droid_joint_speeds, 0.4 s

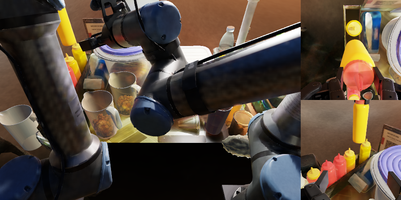R joints -14 -85 -127 6 63 11, 381 171 362, 64 66 -40, 72 -69 1, 88. L joints -70 -107 -59 -104 90 19, 610 376 409, 0 0 -100, 0 -100 0, 46. Camera -170 -18 628, 72 4 -69, 2 -100 -3

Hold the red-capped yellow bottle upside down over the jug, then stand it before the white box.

[0.22, -0.25, -0.01, 0.31, -0.11, 0.03, 0.00, 0.00, 0.00, 0.00, 0.00, 0.00, 0.00, 0.94]
